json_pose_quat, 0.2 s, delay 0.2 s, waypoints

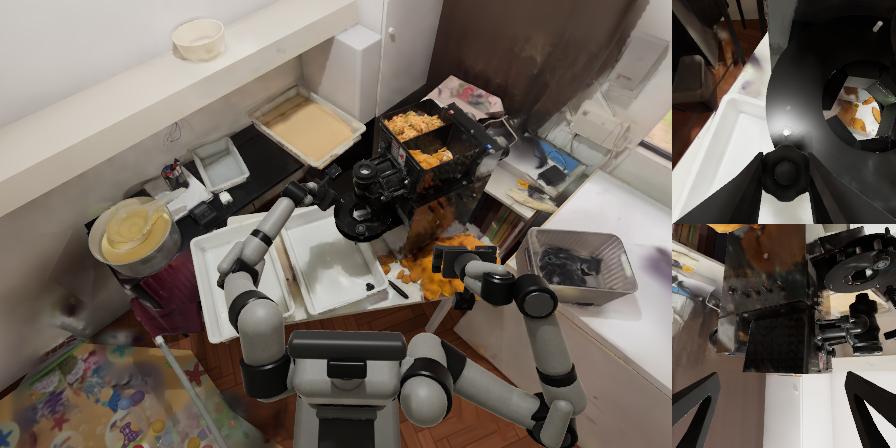R 279 -258 561, 77 -3 -63, 2 100 -2, 89. L 610 51 319, 39 -53 -76, -78 -63 4, 30. Camera -146 0 1324, 54 4 -84, 3 -100 -2
{"right": {"position": [0.279, -0.258, 0.561], "rotation": [0.427, 0.003, 0.904, -0.015], "gripper": 0.089}, "left": {"position": [0.610, 0.051, 0.319], "rotation": [0.166, 0.849, -0.397, 0.307], "gripper": 0.030}}

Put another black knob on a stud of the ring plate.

{"left": {"position": [0.618, 0.041, 0.315], "rotation": [0.169, 0.846, -0.401, 0.307], "gripper": 0.022}}
